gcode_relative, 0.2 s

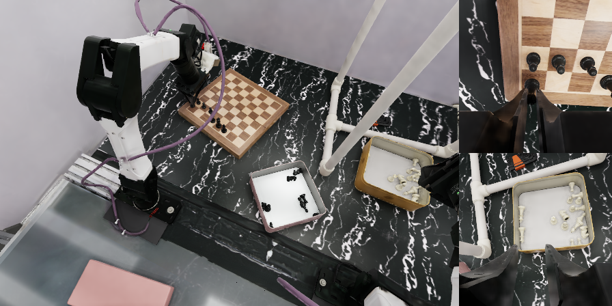R 269 -321 236, 90 -1 -43, -8 -98 -16, 30. L 354 341 66, 29 -6 -96, -23 -97 -1, 9. Camera -120 -10 712, 45 20 -87, 42 -91 1

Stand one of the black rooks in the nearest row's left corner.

T1 G91 G1 X0.0 Y0.0 Z0.0 A0.0 B0.0 C0.0 S29.3
T2 G91 G1 X-0.9 Y-0.2 Z-4.3 A-0.1 B0.6 C0.0 S5.4
